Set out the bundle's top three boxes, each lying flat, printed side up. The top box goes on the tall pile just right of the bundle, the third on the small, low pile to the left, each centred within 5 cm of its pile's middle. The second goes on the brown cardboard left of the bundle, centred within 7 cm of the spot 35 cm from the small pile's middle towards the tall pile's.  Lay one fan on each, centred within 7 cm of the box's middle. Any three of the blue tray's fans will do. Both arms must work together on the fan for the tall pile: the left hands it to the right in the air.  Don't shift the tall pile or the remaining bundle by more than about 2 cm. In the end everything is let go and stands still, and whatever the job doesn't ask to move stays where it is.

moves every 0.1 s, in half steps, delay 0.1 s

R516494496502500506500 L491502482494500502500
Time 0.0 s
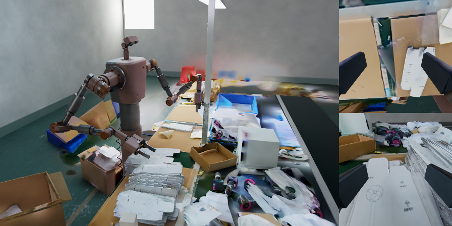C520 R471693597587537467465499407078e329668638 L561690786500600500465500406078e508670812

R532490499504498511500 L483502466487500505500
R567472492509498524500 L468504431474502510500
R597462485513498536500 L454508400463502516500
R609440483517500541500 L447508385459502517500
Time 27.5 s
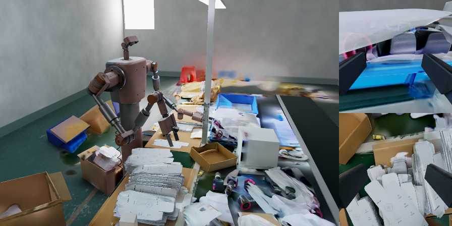C520 R505672592532594486459500409078e436669610 L594709765590518461461497408078e477676857

L533504486
L529504487
L516502492502500499460
L506500498502500499460
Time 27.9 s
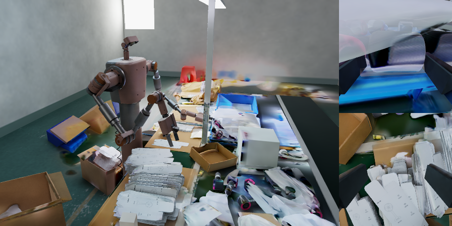C520 R505672592532594486459500409078e436669610 L600709763590518461461498408060e481677854

L500500500500500500460
L500500500500500500460
L500500500500500500460
hold
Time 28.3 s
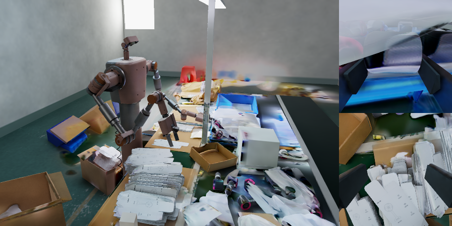C520 R505672592532594486459500409078e436669610 L600709763590518461461498408060e480678851

L498500488500490500490
L494500479500480500490
L489500466496474500490
L490500461496472500490
L494486472498482501490
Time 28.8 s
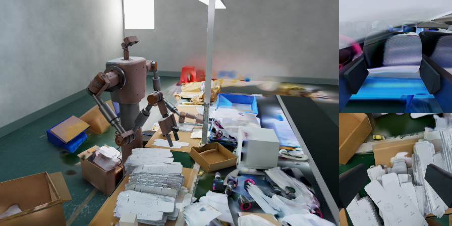C520 R505672592532594486459500409078e436669610 L599709758596517478478498402060e477682841

L496472482498492501490
L492470496
L488470502
L462482508
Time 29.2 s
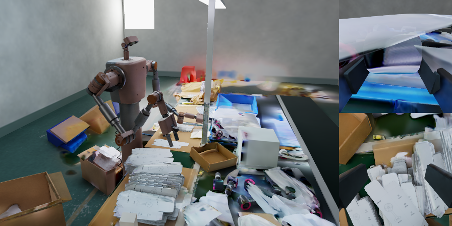C520 R505672592532594486459500409078e436669610 L597704756597517481482497402060e474684836

L438492512
L428494514
L427490516
L419470517
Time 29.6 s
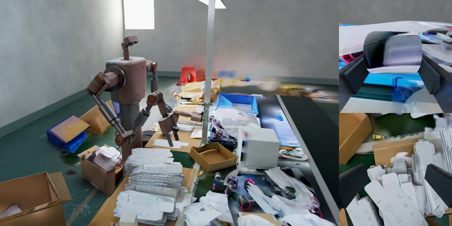C520 R505672592532594486459500409078e436669610 L584702759597517481482497402060e465684841

L411450518
L399448499498514501490
L391456483498526501490
L389472458500542500490
